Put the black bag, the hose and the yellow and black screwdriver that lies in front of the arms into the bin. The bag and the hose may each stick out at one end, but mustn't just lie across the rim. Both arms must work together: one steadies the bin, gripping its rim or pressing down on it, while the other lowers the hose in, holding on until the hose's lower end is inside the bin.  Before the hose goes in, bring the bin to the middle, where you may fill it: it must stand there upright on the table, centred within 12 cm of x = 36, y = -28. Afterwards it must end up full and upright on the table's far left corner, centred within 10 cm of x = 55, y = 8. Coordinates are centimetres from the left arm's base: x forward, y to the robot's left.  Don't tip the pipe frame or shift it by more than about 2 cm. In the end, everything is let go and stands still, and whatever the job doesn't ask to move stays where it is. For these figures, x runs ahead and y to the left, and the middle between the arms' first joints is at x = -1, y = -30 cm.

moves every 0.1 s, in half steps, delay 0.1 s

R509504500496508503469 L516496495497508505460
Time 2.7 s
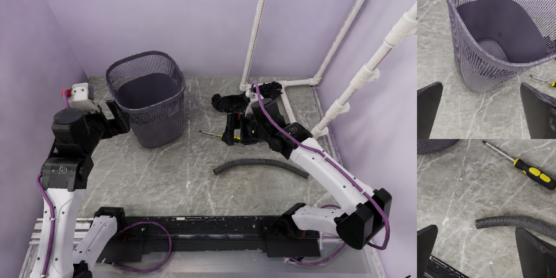C559 R527687367454566559589532533090 L433656365504530595597476503090

R518508500491516504469 L533492488494516511460
R530514498486528509478 L553486481492528519472
R542518497483538511500 L563474475493536526500
R551520498480546512500 L566472474493540530500
R553516499479550514500 L568478475492542532500
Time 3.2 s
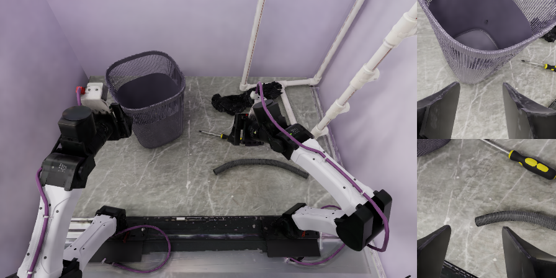C559 R531690366459570559591538519060 L444654362519536591598483486050

R555518500479552514500 L568490479489542533500
R556522498479554514500 L569498485488542535500
R556524496479554514500 L571504490487542536500
R555522495479556514500 L572506493490542536500
R555522495479556514500 L573512498492542536500
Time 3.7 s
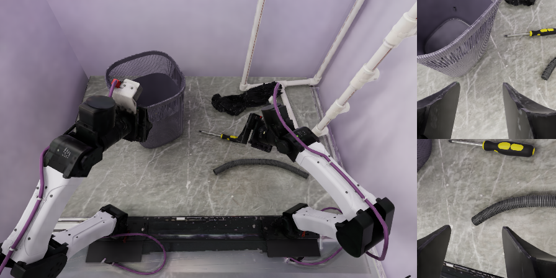C559 R540694366471575560588545486060 L461655359537550579591498459050

R555524495479556514500 L574516501493542535500
R541518495485542508500 L549510501498528526500
R540518494485540508500 L549506506499528524500
R540518494485540508500 L552508509499530524500
R539516496487536507500 L548502512500526521500
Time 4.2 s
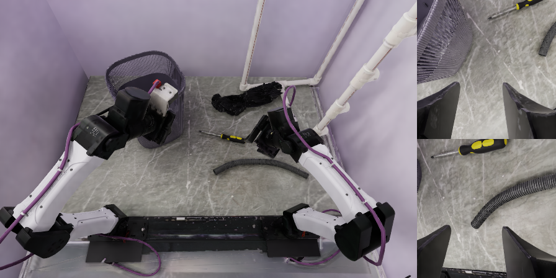C559 R546697366480579557578548460060 L474661360542562566579509440050

R542520493486538506500 L555518516498530521500
R540520492486540506500 L557524517497532523500
R538518493488536505500 L553512515499530520500
R540520492486538506500 L563518518498534521500
R541520490486540506500 L564526516496538520500
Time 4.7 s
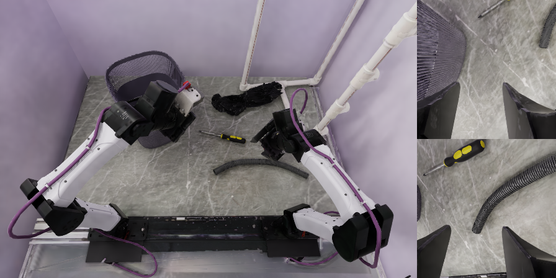C559 R552700365487583554566548442060 L485668365541572556567517428050

R539518491486538506500 L558522515497534519500
R540522489486538506500 L561530517495536518500
R540522489484540505500 L563534518494538520500
R540522489486536504500 L560528516496538516500
R540522489484538505500 L560536518495540518500
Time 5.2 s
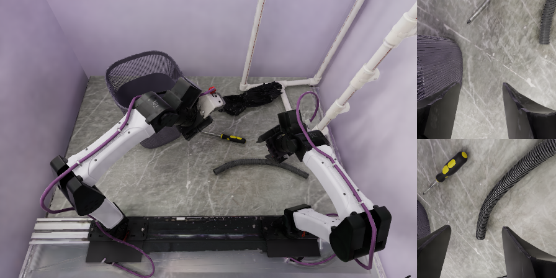C559 R558703364493587549549546426060 L496677370540580545551521416050

R542526489484538505500 L558542519494540520500
R538524488484536505500 L556534518495538518500
R538528488482536504500 L554542522493540517500
R537530490479538505500 L549548524492542519500
R537530490481536506500 L541544524493540517500
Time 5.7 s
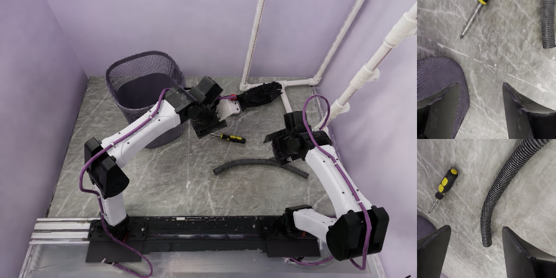C559 R564706364499590543531542415060 L506688376536587534531523408050

R539530491481536506500 L536552530493540517500
R536528492481536506500 L527556535492540516500
R536528492480536508500 L522556539492540516500
R533530493480534508500 L514558546491540513500
R532526492482534509500 L501562550491538513500
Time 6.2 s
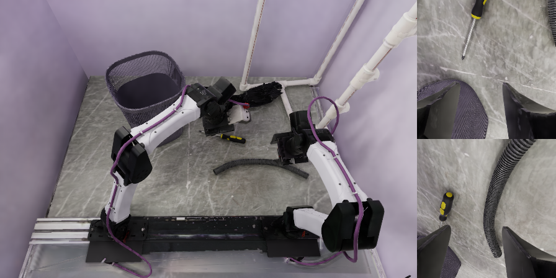C559 R571711365503594535510534407060 L513701384532592523508521403050

R532526492482532509500 L493562551491538513500
R523522492485526508500 L493542535491532509500
R523524492485526508500 L492544532491532509500
R521524491485524508500 L490544527492530507500
R524526490485524508500 L489544530493528505500
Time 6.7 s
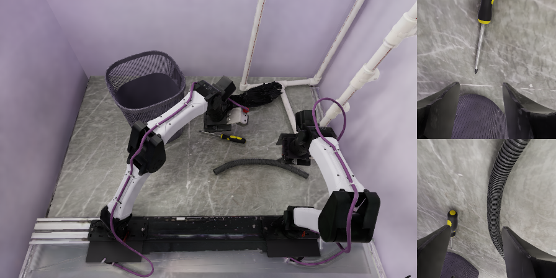C559 R575714365504596528494528404060 L512712393527595515491518402050

R521526491486522506500 L486546526490526506500
R513520489488516505500 L489530517492520502500
R508524489489514503500 L494522508493516501500
R508528489491512504500 L495518497494512499500
R507532490492510502500 L497520496492510498500
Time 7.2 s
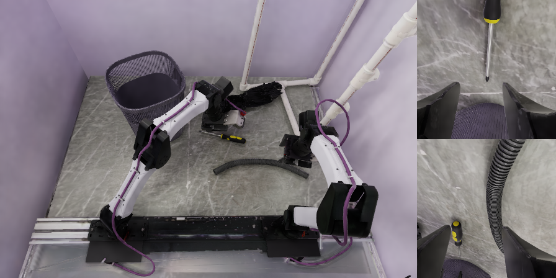C559 R578717365504597523484523404060 L510720398525596512481516403050

R508528493492510502500 L496524498492510498500
R506524497495508502500 L496526500492508498500
R507522499495508502500 L496528500492506498500
R506522497495508502500 L496532500492506498500
R506522497495508502500 L496532500492506498500
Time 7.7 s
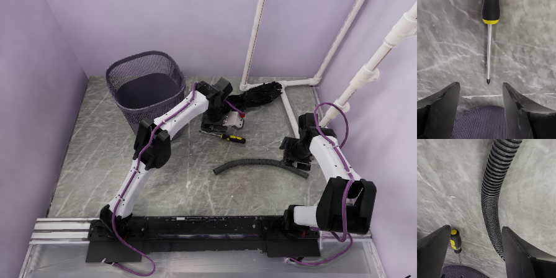C559 R579721365504598521481521404060 L510722398524596510479516404050

R506518494496506503500 L496526498492506498500
R506512494497506501500 L496520498493506496500
R504508493 L497514496493504496500
R503506495 L497512496493504496500
R503506495 L498508495493504496500
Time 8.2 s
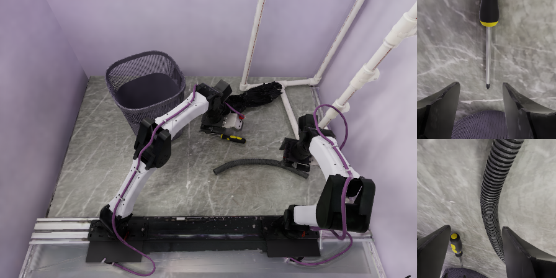C559 R579723365504598521480521404060 L510725399524597510478515404050

R504506493 L497506496493504496500
R504504493 L497506496495502497500
R503504495 L497506496
R502502496 L498506495
R500502496 L501506494
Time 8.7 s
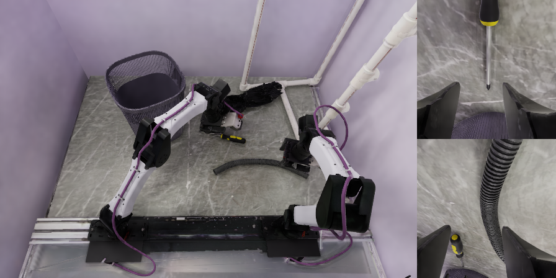C559 R579723365504598520478521405060 L510725399526596508477514404050

R500502496 L500504496
R500502496
R500502496
R500502496
hold
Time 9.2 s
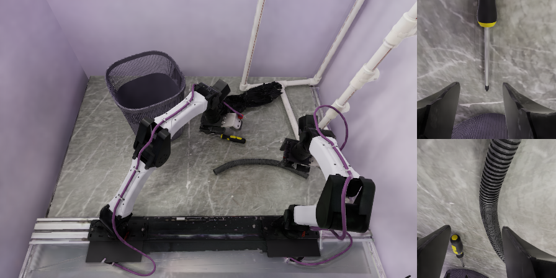C559 R579723365504598520478520405060 L510725398526596507477513404050

hold
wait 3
L498506499
L497512501
L497518501
L499516506
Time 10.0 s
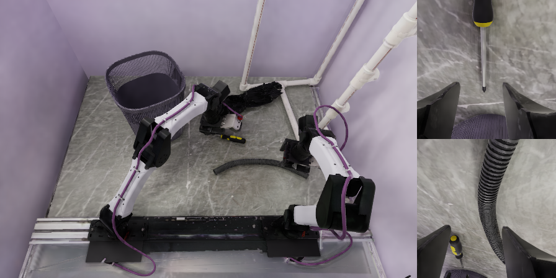C559 R580724364504598519478520404060 L509728397525597505477511403050

L502512513
L503508515506498497500
L504506518506498497500
L503510515506498497500
L500508516506498497500
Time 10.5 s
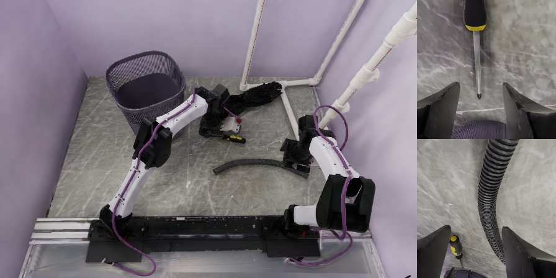C559 R580724364504598519478520404060 L509731397524597505477511403050

L501512514506498497500
L500508516506498497500
L504506518506498497500
L504504518506498497500
L502508517506498497500
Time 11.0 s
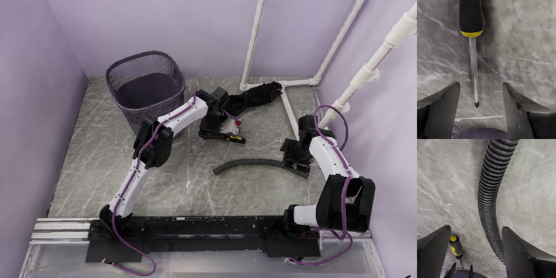C559 R580724364504598519478520404060 L509734397524597505477510403050

L500514516506498497500
L500516513
L500512516506498497500
L500500500500500500500
hold
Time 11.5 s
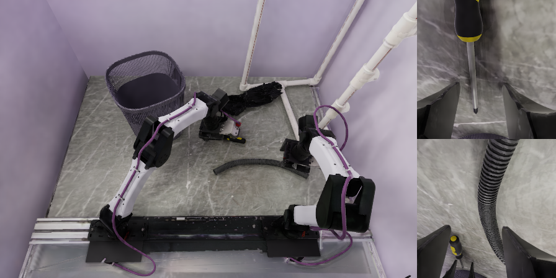C559 R580724364504598519478520404060 L508737397524597504477510403050

L500498500
L500496500
L499494502
L499492502
L499492502
L502494510
L504496518
L504496518500500500460
L503496515501500498460
L499494511501500498462
L499492511503500499488
L498492512504500497495
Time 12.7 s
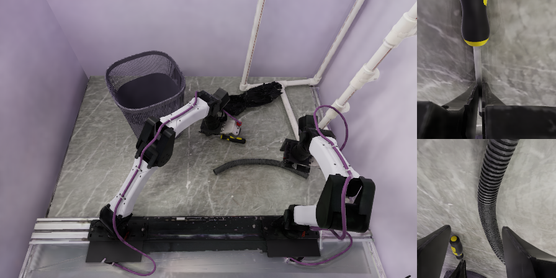C559 R580724364504598519478520404060 L509737397523597503477509403006

L498492512504500497495
L499492511504500497495
L499492511
L502492510
L503462506
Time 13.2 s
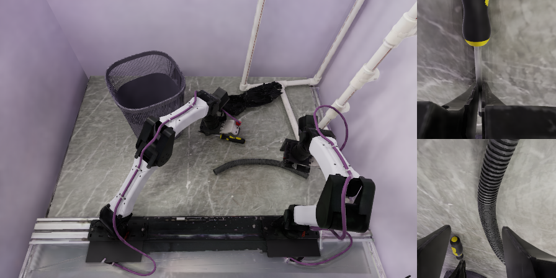C559 R580724364504598519478520404060 L508737398523597503477509403006

L506434506
L519396490505494496495
L525378470505490496495
L523370444502480496495
L518360428502474496495
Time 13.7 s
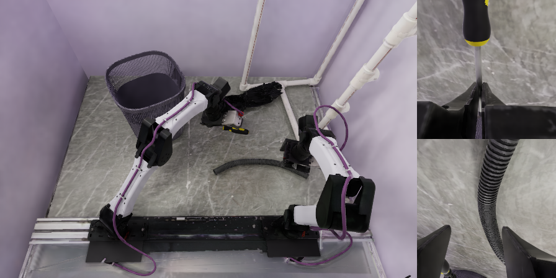C559 R580724364504598519478520404060 L511722400527596508480514403006

L514344419506468492495
L504366437508474493495
L494348443513468489495
L483342446516464486495
L477336440517458484495
